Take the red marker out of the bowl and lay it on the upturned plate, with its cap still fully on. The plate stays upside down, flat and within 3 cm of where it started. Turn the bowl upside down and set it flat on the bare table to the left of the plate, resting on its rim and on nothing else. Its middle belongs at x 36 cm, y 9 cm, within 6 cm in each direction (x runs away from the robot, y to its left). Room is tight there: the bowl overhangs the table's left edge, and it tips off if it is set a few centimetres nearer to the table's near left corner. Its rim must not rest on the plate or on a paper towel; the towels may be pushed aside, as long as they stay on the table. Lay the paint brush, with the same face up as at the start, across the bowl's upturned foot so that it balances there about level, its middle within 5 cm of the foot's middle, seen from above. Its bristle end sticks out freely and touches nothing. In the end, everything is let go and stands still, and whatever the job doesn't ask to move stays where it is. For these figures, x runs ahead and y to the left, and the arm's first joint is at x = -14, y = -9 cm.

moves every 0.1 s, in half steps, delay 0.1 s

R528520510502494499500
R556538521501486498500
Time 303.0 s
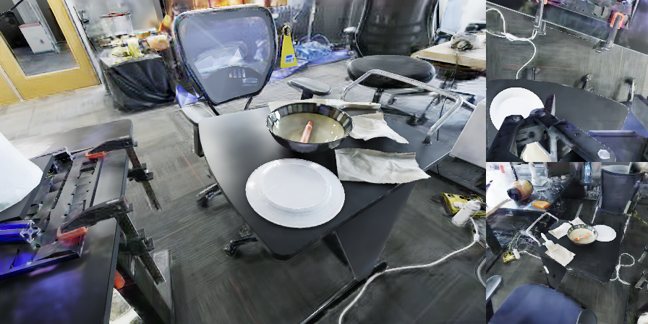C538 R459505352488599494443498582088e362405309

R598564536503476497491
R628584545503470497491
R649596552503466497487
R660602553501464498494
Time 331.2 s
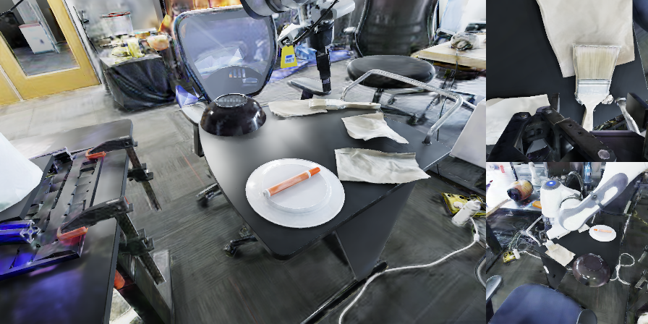C538 R556569423524597493520502598079e452455366

R514502512
R511506509
R508508506
R505506503
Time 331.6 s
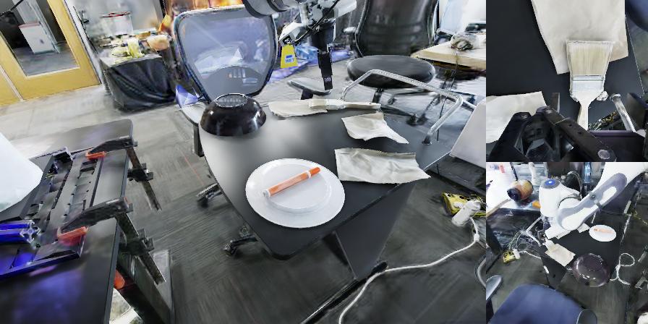C538 R557569424525597495520500598079e452456366

hold
hold
R498498499
R497496497
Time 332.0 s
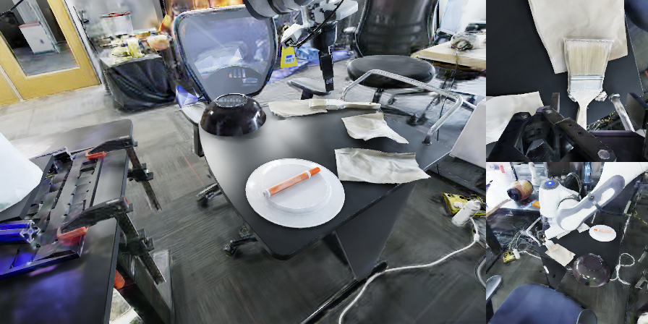C538 R558570425525597495520499598079e453457366

R495498497
R495498497
R495498497
R495498497
R495498497
R495498497
R497498497
R497498497
R497498497
R498496499
R498496499
R498496499
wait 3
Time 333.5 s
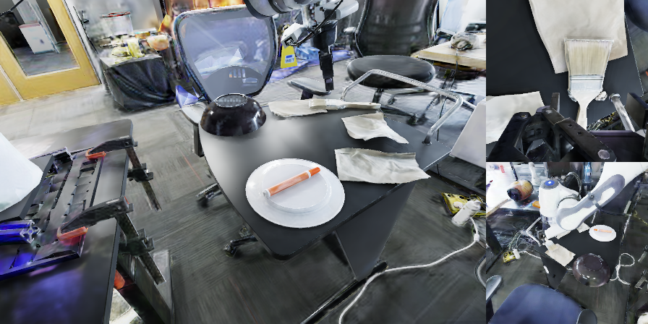C538 R558569424524597495520500598079e453457366

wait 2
R508530500500502500500
R519558501500504500500
R525576501500504500495
R534586502500504500495
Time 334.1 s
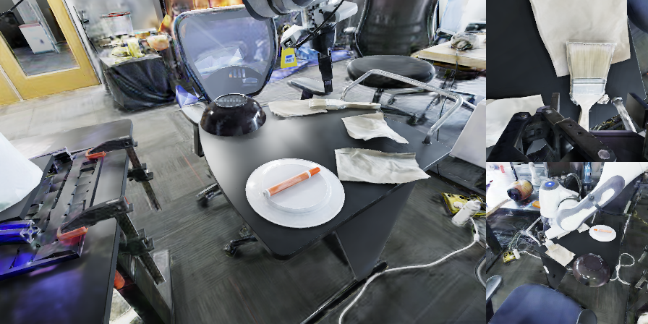C538 R557572424523597495520501598079e453458366

R539576505501504498495
R540564507
R538546508
R534534509
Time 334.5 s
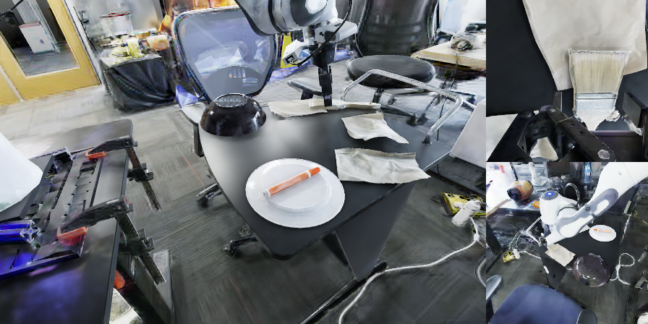C538 R559581423522597494522501598073e455466367

R529524508
R525516507
R523514506501500498493
R520512504501500498493
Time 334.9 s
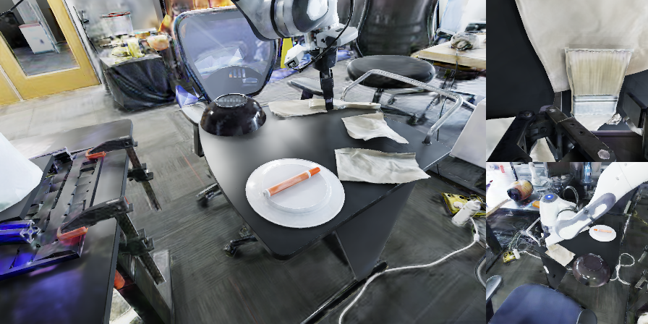C538 R560583423522597494522501598072e456470367

R520512504501500498492
R518512505
R518510505501500498460
R516504506501500496460
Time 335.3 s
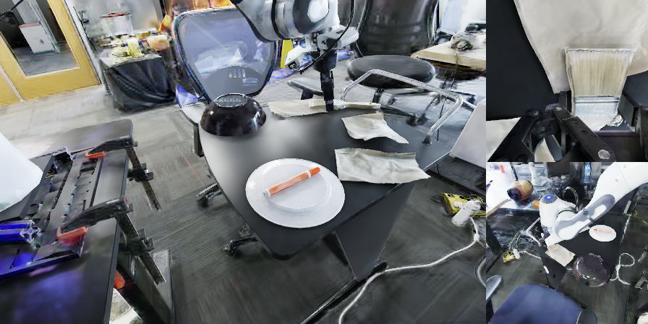C538 R561585423522597494522501598062e456472367

R512498505501500498460
R500500500500500500500
hold
hold
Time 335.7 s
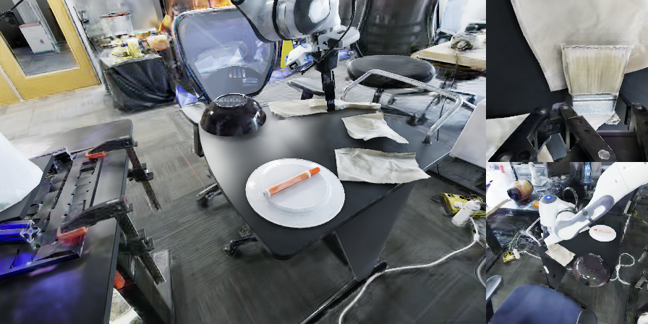C538 R562585424523597494522500598052e456473367

R500500500500500500514
R496474499500500500460
R494446500500500500460
R479400498500500500460
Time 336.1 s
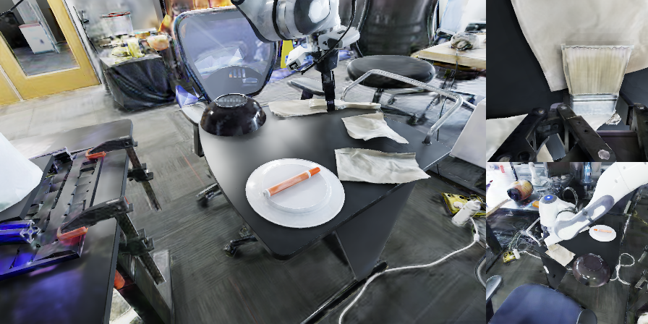C538 R562584424523597494522500598053e456471367

R461360495500500500460
R411358489499500502460
R363372480499500502460
R319410472
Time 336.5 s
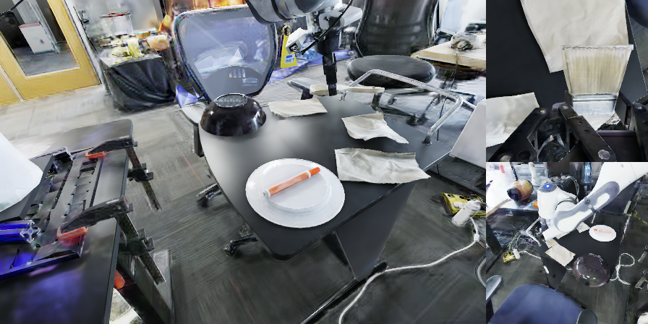C538 R560571425523597495521499598052e453460367

R297438464
R287458457
R285464451
R290460452
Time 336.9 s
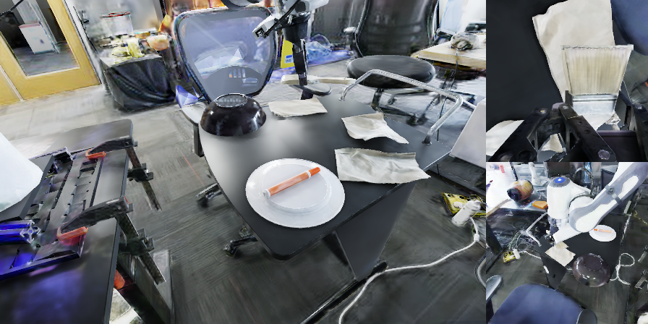C538 R536564425521598494521501598052e443439367

R294456453
R297452456503502495490
R300452459505502494490
R310464463505500494490
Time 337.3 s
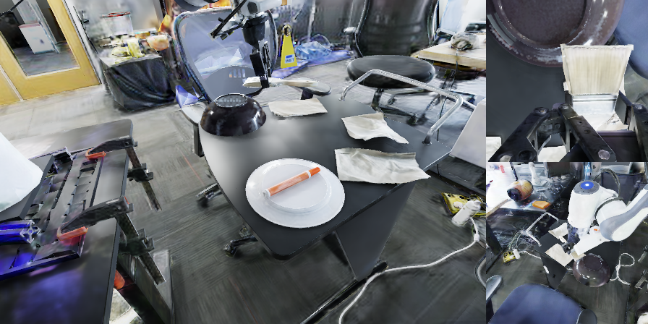C538 R509563421520598492522503598052e430425365

R321476466505500494490
R354496470507500496490
R384510476507500496490
R420514482507500496490
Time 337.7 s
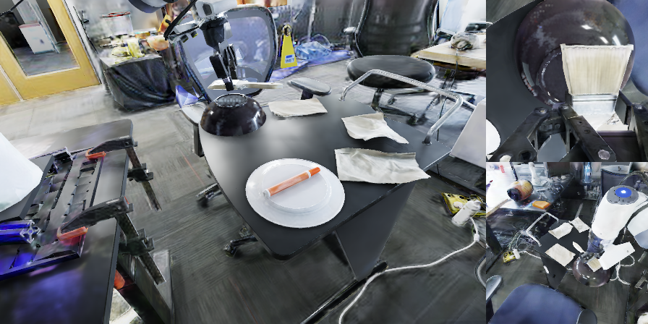C538 R486562417521597491522504598052e419417362

R444512487507500496490
R465502494507500496490
R479494498509500495490
R486490502509500495490
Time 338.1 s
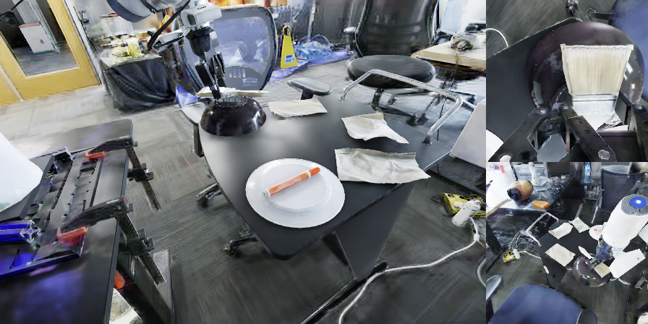C538 R478566415521597491522504597052e417416363

R488488501507500496490
R487488504507500496490
R485488505507500496490
R484488503506500498490
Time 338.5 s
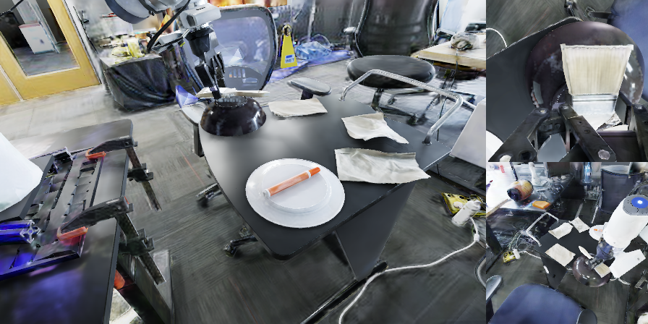C538 R478566415522597492522503597052e416416363

R487488500
R493490498
R499492498
hold
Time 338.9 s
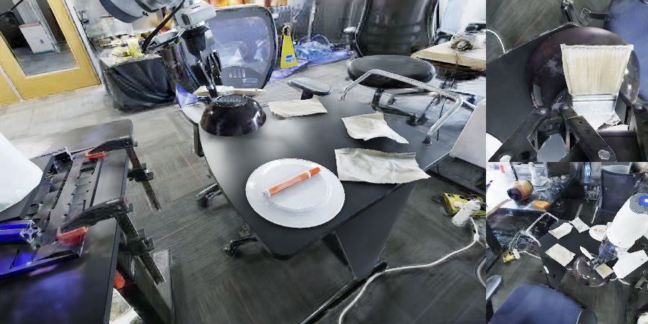C538 R476565416522597494522501597052e415415362

hold
R502504499
R502504499
R502504501
R504504501
R504504501
R504504501
R502504501
R502504501
R502504501
R502504501
R503502503
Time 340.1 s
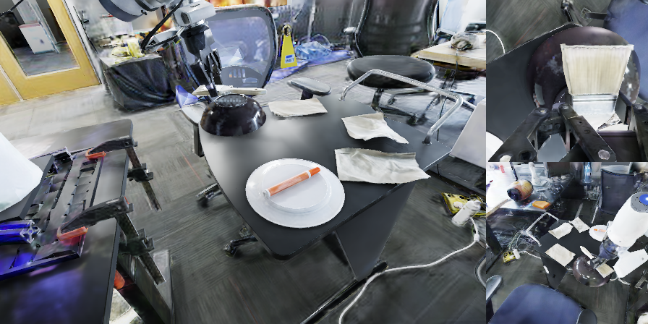C538 R476564415522597494523500597052e415414361

R501502504
R502500506
R501500504
hold
hold
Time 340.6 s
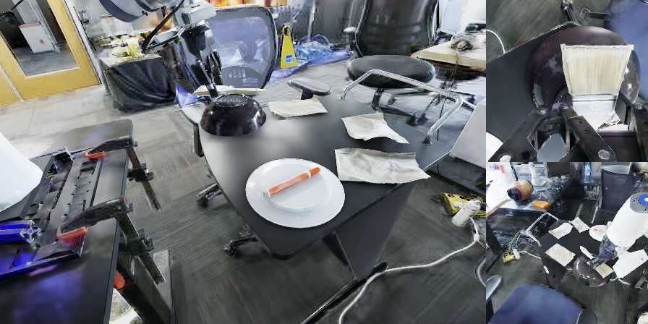C538 R477564415523597494522500597052e415415361

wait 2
R497510497
R494520495
R494522495
R493522496
R496514499
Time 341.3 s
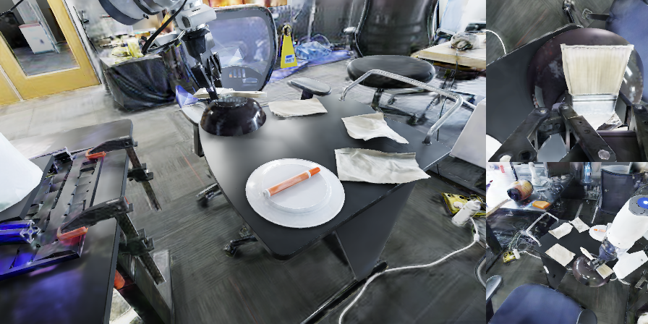C538 R476567415522597494522501598052e416415362

R498508501
R500502500501500498522
R501500502503500497522
R501498502503500497522
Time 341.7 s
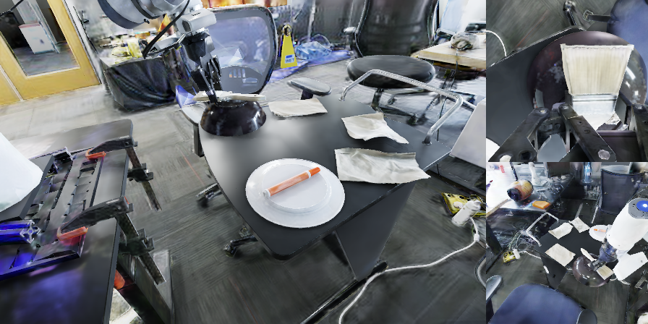C538 R476568414522597494522502598055e416416363

R500500500501502498515
R496482499501502498508
R489464499
R484428501500502500508
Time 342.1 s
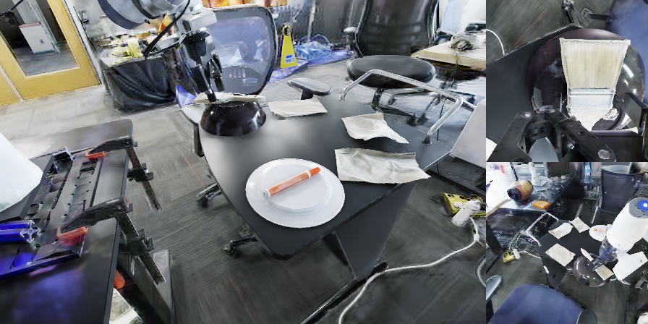C538 R476568415523597494521501598075e416416363

R477396501500502500506
R471380494498502501509
R464374490
R460392485497500505506
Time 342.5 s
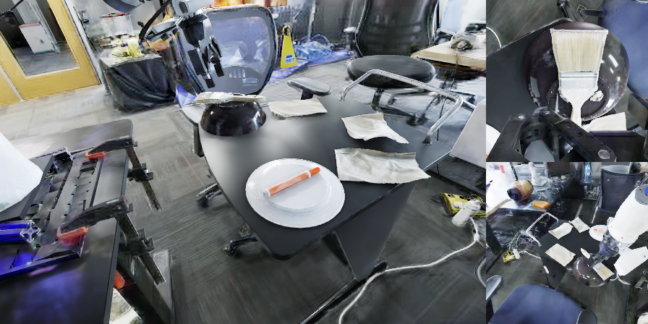C538 R477557418525597496522499598084e413411357

R461412482497500505500
R465444479498500507500
R469470480496500507500
R472486481496500507500
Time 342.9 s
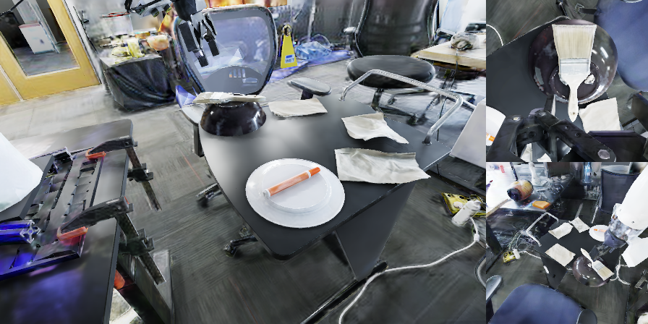C538 R475545418526597496522498597088e408406349

R475494485496500507500
R477494486495500506500
R478494488495500506500
R483492491
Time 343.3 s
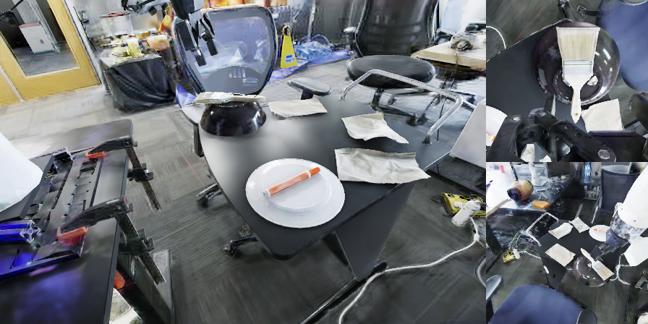C538 R473544416524597495522500597088e407405347

R488492493
R494494495
R497496497
hold
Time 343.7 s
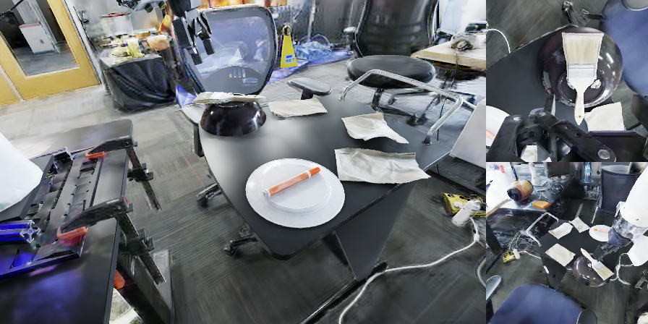C538 R472543416523597494522501597088e406405346

hold
hold
hold
hold
